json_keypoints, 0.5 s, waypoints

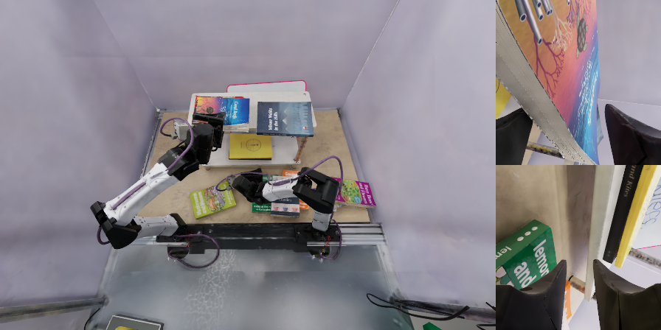R 280 -49 66, 85 3 -53, 53 4 85, 27. L 321 100 382, 96 -4 -27, 26 -17 95, 74. Camera -176 -3 952, 49 1 -87, 0 -100 -1
{"right": {"points": [178.3, -52.3, 129.3, 267.8, -49.4, 46.1, 292.4, -47.8, 85.6]}, "left": {"points": [205.7, 104.7, 414.0, 333.3, 91.9, 426.4, 309.1, 108.2, 337.1]}}

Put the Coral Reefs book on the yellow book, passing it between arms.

{"right": {"points": [178.0, -52.8, 148.1, 275.1, -54.1, 73.8, 296.0, -53.9, 116.0]}, "left": {"points": [208.9, 109.7, 435.4, 332.3, 105.8, 437.4, 319.9, 108.6, 381.4]}}
